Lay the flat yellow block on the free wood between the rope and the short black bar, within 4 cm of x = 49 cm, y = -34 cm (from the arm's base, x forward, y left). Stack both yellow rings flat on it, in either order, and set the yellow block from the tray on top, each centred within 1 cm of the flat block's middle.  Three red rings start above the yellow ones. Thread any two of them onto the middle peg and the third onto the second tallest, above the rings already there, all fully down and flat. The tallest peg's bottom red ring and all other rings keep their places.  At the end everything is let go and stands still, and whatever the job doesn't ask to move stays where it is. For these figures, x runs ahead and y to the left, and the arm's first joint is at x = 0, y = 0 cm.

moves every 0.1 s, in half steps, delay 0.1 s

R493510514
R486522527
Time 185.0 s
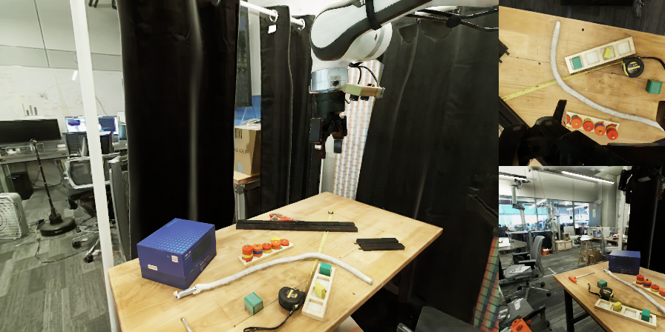C515 R555544405507600495430501428082e614472306

R468550562502500502489
R454572591502500504489
R440600620502502504481
R430616640502500504489
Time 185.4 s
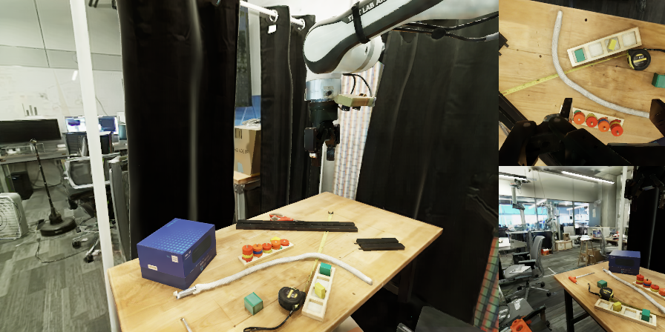C515 R551551412506600496430502429071e610472312

R426630649502500504483
R424634653502500504491
R426640651502500504493
R428640649
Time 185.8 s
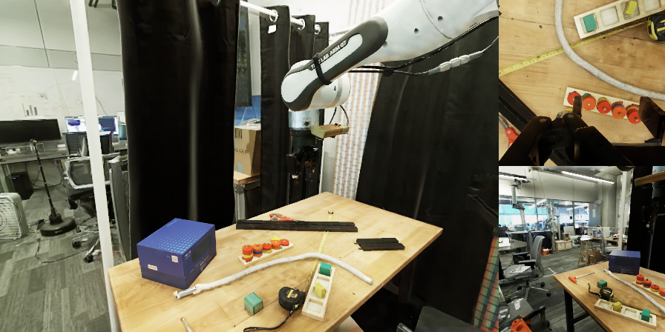C515 R541571431505600498429502430054e597477329

R432646644502498506500
R432650640502498506500
R437658630502498506500
R440662624
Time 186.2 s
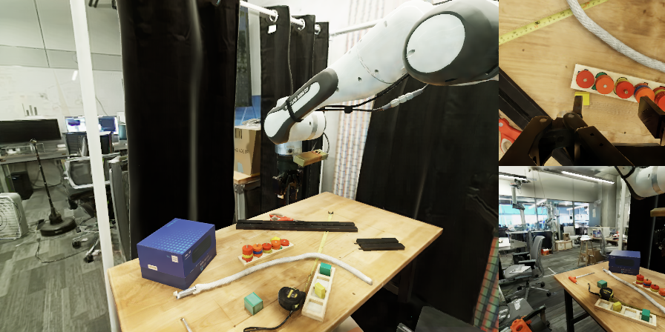C515 R533594448503600499428501430053e583489347

R445658605502498504500
R452650589504498506500
R464624566502498506500
R473600548502498506500
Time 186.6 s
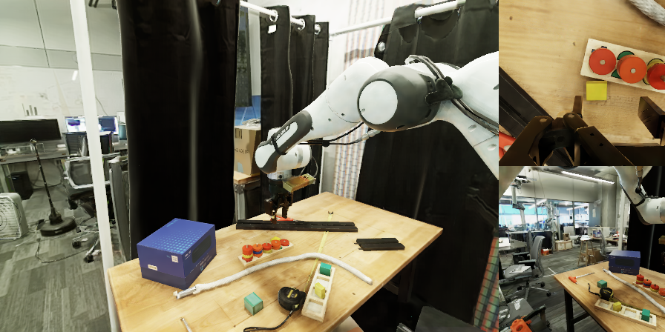C515 R527618461503600499428502431053e575505360

R480566535
R484542525502498506500
R487518519
R489504515
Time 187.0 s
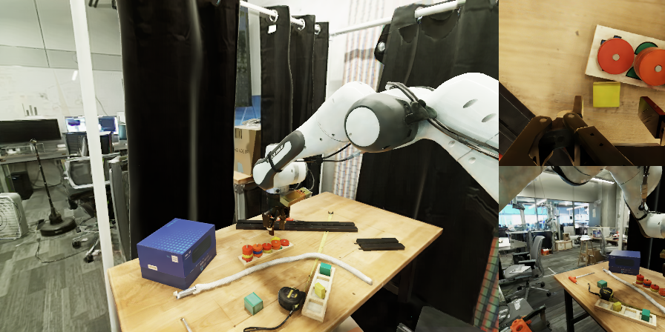C515 R525630464503600500428502431053e572514365

R491498513
R491498511
R491500509
R493502510
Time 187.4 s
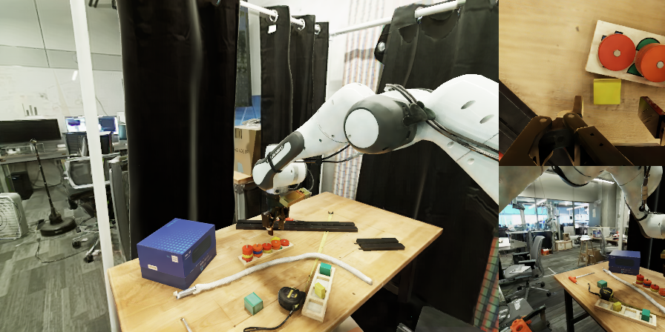C515 R525630465502600500428501431053e572515366

R495502508
R498502504
hold
hold
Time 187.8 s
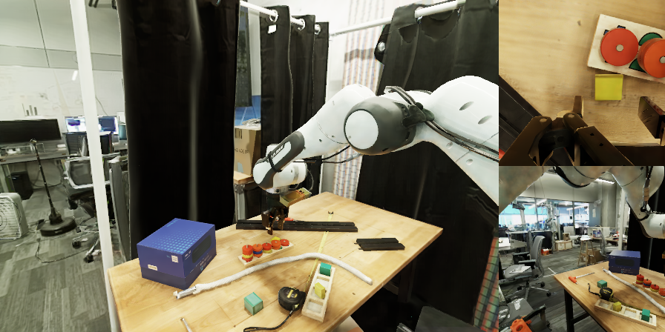C515 R524630466500600500428500430053e573515367

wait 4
R498512500
R494526500
R494538500500502498500
R494544500
R496542502500504498500
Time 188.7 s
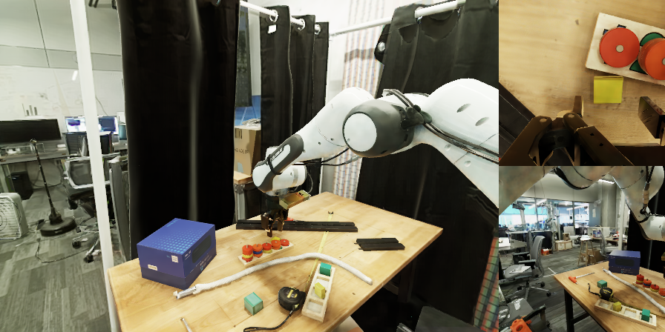C515 R524633465500600500429500430053e572517367

R496534502
R496520504500506500465
R496508504502506500465
R496500504502506500466
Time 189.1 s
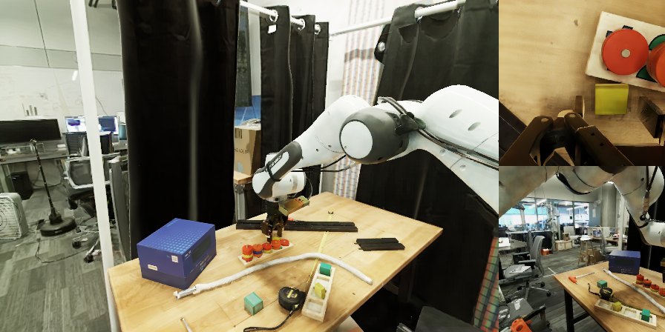C515 R523639465500600500429500430047e571520368

R498498502500504498475
R500498500500504498484
R500498498500504498488
R502486494498504498488
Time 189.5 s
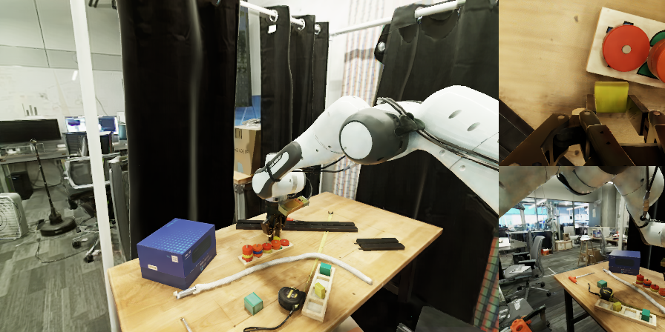C515 R523638466500600500428500430031e571520369

R507474488496504496488
R515450487496498496490
R523430484496494496490
R568416474496474496490
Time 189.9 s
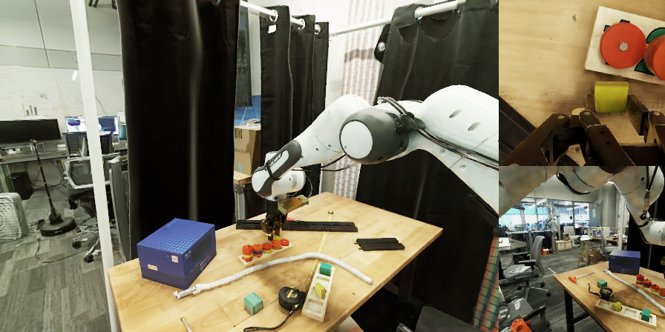C515 R523636466500600500427500431031e572519368

R613412463496456496490
R666428449496438496490
R699444435494426498490
R707464426496418500490
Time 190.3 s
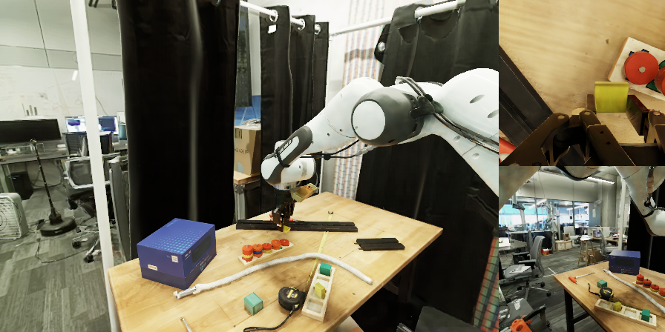C515 R536627466501600500442500419031e578510366

R704480421498414502490
R690500423502414502490
R677512426504416502490
R645530432504428500490
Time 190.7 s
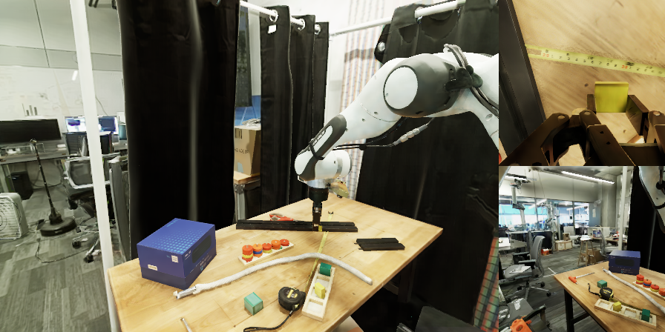C515 R563625462500600498473499404031e591499363

R618544438504438500490
R571550451502456500490
R537550460502470500490
R512538471502482498490
